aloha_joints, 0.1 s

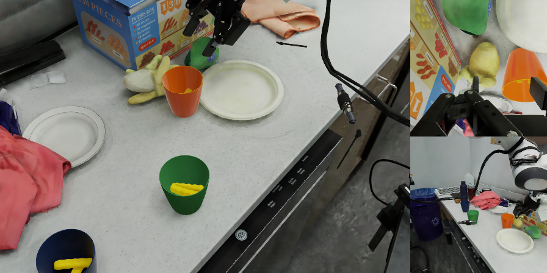R joints -27 24 7 -103 40 129 -111, 672 -139 109, 32 45 -83, -89 45 -11, 64. Camera 338 438 612, 31 -57 -76, -88 -48 0
[-0.464, 0.411, 0.115, -1.799, 0.699, 2.243, -1.933, 0.72]

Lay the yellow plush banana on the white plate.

[-0.519, 0.532, 0.132, -1.678, 0.743, 2.183, -2.024, 0.71]
